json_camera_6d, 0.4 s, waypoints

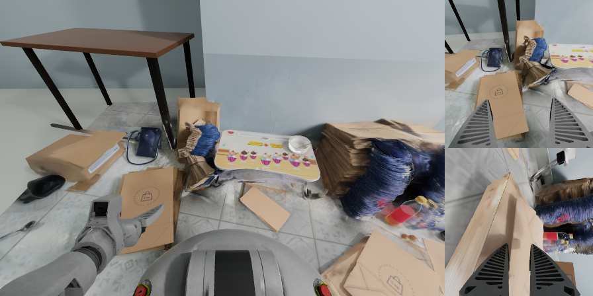R 543 592 613, 43 -14 89, 39 -86 -33, 43. L -257 189 565, -4 -6 100, 100 0 4, 119. Base. Camera 975, 0 -75 -66
{"right": {"position": [0.543, 0.592, 0.613], "rotation": [-0.811, -0.492, 0.316, 0.392, -0.858, -0.331], "gripper": 0.043}, "left": {"position": [-0.257, 0.189, 0.565], "rotation": [0.007, -0.998, -0.061, 0.999, 0.005, 0.041], "gripper": 0.119}, "base": [0.000, 0.000, 0.000]}

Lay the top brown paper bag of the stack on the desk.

{"right": {"position": [0.528, 0.612, 0.590], "rotation": [-0.811, -0.489, 0.323, 0.388, -0.861, -0.329], "gripper": 0.044}, "left": {"position": [-0.257, 0.188, 0.565], "rotation": [0.007, -0.998, -0.061, 0.999, 0.004, 0.041], "gripper": 0.119}, "base": [0.000, 0.000, 0.000]}
